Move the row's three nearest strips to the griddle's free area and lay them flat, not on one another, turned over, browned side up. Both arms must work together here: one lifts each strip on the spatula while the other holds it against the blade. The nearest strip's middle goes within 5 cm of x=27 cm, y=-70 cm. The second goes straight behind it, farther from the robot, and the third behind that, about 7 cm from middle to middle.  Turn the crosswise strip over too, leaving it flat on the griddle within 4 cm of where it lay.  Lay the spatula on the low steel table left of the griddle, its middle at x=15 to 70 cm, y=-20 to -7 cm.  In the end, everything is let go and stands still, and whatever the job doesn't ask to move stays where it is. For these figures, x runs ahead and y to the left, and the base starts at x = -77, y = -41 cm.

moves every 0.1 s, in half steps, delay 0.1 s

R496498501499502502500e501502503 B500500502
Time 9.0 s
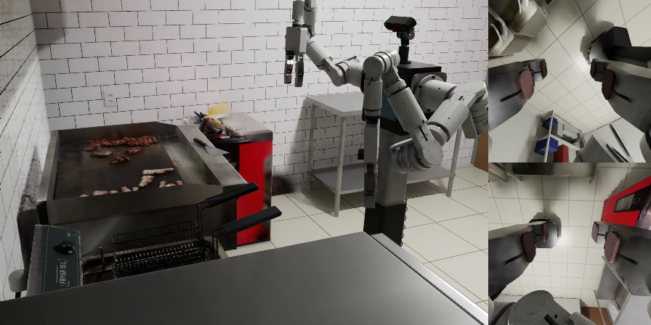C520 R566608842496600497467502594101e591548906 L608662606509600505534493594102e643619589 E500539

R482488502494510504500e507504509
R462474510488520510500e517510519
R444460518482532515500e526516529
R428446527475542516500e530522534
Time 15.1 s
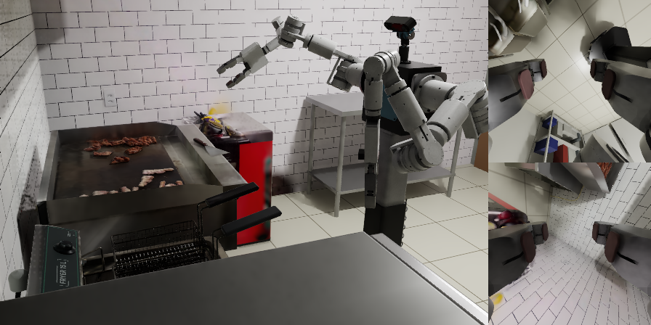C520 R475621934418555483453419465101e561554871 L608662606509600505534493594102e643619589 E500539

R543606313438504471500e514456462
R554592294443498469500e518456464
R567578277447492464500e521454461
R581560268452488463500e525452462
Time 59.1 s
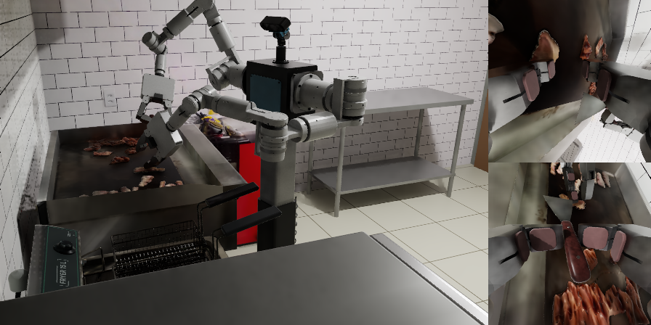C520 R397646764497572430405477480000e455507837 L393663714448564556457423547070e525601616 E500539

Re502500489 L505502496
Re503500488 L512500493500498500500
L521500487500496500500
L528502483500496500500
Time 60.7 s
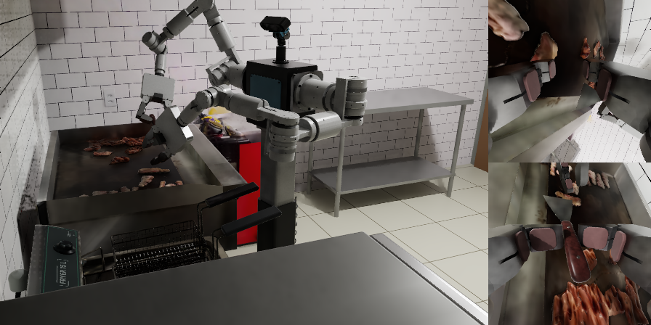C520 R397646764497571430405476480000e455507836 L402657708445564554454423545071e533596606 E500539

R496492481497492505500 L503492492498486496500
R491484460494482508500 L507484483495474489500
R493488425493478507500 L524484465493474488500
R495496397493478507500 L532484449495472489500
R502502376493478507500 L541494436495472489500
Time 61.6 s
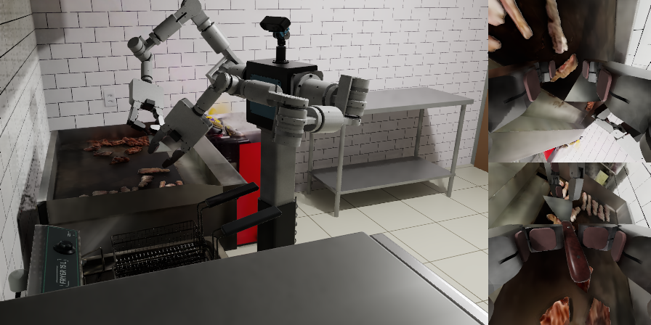C520 R396644724509565424417463458000e440515821 L415656689441576528429435526071e539583600 E500539

R512518365494482505500 L550506430496478492500e526504476
R513520371494482505500 L548508433496478492500e522510481
R513522368495482507500 L550514435498478492500
R515524372495482507500 L549516432497476491500
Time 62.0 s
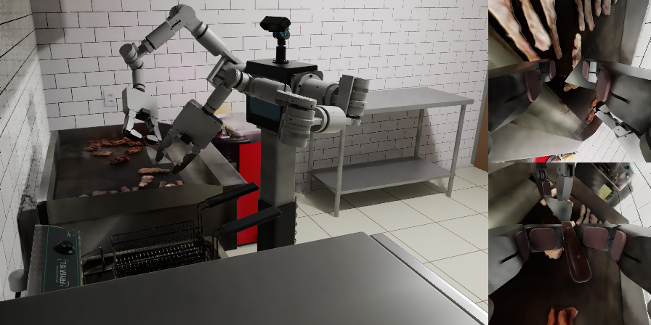C520 R397647696516562423425457450000e434523805 L426658673442580515421440514071e544582596 E500539

R514526369493480507500 L547518431496472488500
R511526384493478507500 L540518442495472489500e493512503
R510526397493478507500 L535522449495474489500e484524509
R507524427493480507500 L524524473498476489500
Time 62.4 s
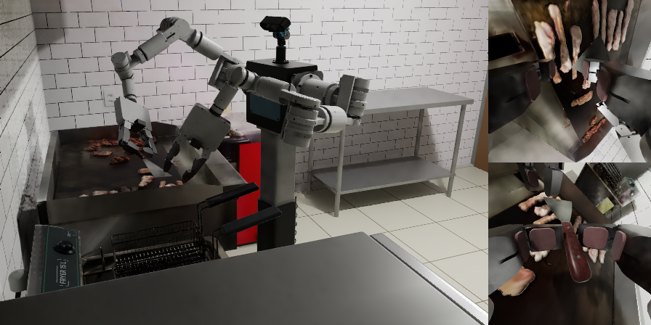C520 R398651670524559423436450441000e428537789 L436662658447585501415447499071e545582595 E500539

R504522452495482507500 L511522484498478492500
R501512477498490503500 L503512492498488496500e477514516
R499506497 Le489518505
L501502506
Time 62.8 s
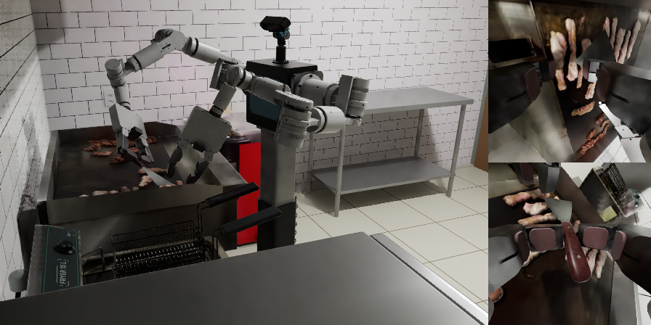C520 R399655661530558424444446437000e424547783 L438665655452587493413451489071e541583599 E500539

hold
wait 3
R530474506489498536500 L501500496
R563448511479494573500 L503502492
R557464513487496544500 L499506494e494538501
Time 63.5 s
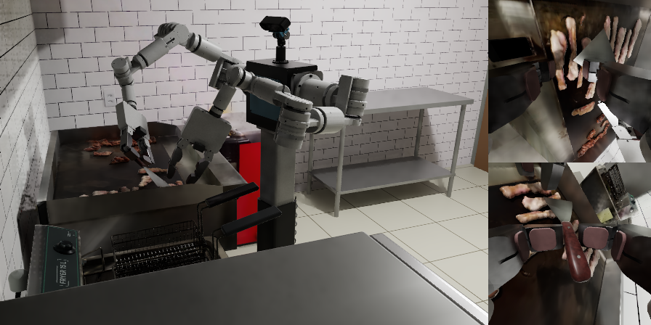C520 R402653661519558421458432440000e429539785 L438665655452587493413451488071e541585599 E500539

R523504509498500506500 L497510498e489552505
R501522503 L498514503
R502520501 L496510502
R503512502 L497506501e490538508
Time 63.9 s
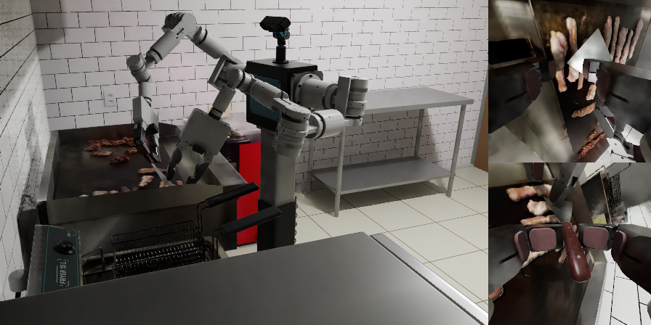C520 R408651663514558419467426441000e436530789 L438667654452587494413451489071e539592599 E500539

R502508501 L500504500e489548509
R494524498505500479500 L499504504
R484542499508500460500 L501502503
R482552502509500458500 Le490536510
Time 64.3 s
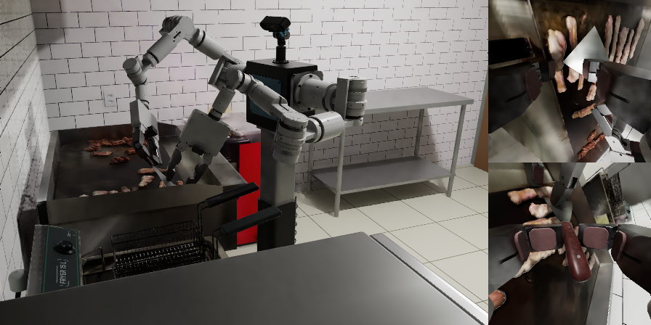C520 R408655662520557420459431440000e432535787 L437668655452587494413451489071e538598600 E500539

R490552500509502458500 Le488546514
R501540503508500471500 L500504507
R510528507505500482500
R517510507501500491500 Le490538515
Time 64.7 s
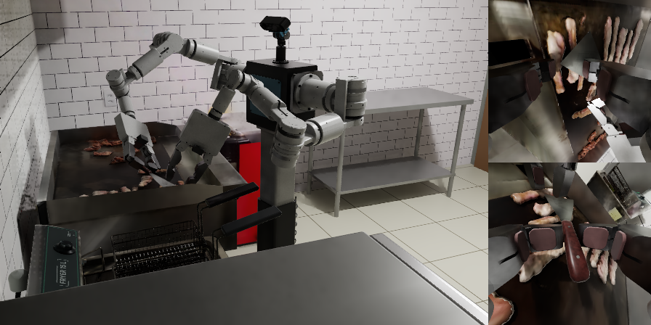C520 R406664663534555424442448437000e421551783 L437667654452587493413451489070e537603602 E500539

R517502507 Le489548519
R522498507 L502502504
R523498509 L501496498
R522498507 L501492496e490530518
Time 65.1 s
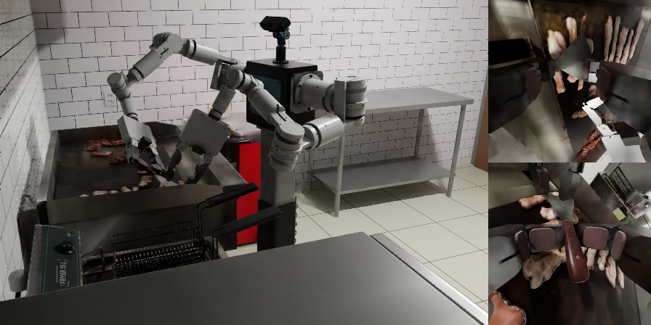C520 R410665665535555424441450437000e421551784 L438668655452587494413451489071e536607604 E500539

R523498506 L499490497e486540524
R515496503502500497500 L499488502
R503494502503500492500 L498484499
R498492499502500487500 L498476496
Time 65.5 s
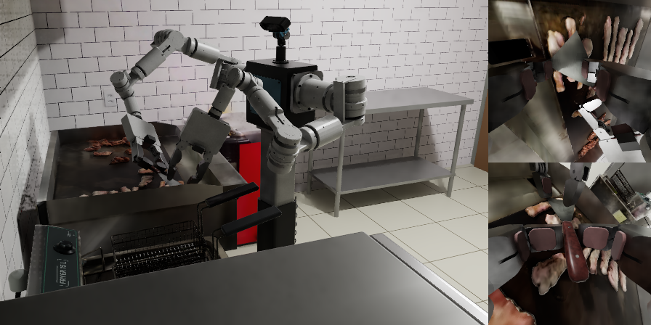C520 R414664666536554424440451436000e422548784 L437666655452587494413452489069e534611606 E500539

R496494499504500483500 L496472495e480518525
R497496501502500489500 L497482498e483526525
L502498504
hold
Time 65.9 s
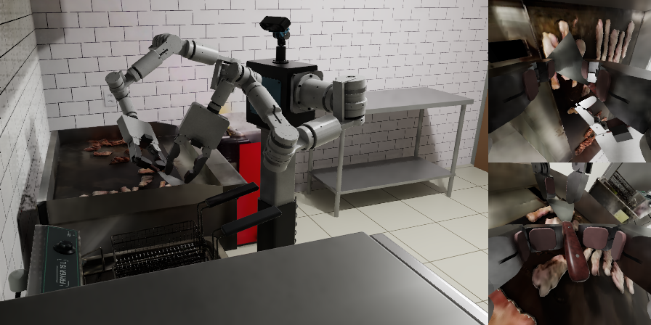C520 R413662665541553425437457435000e420552783 L436661654451587493414451489070e532611608 E500539

L502502497
L502502497
L502502497501498498505
hold
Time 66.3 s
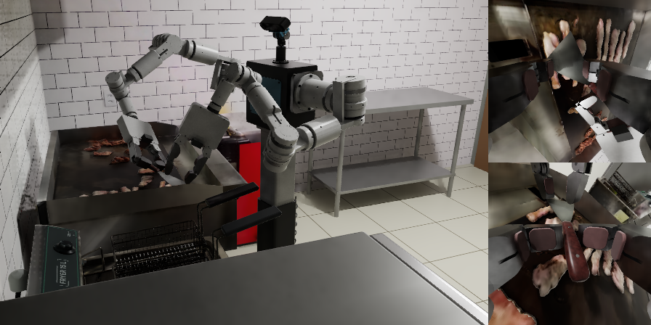C520 R413662665541553425437457435000e420552783 L436661654452587494413451488072e532611609 E500539

hold
hold
hold
hold
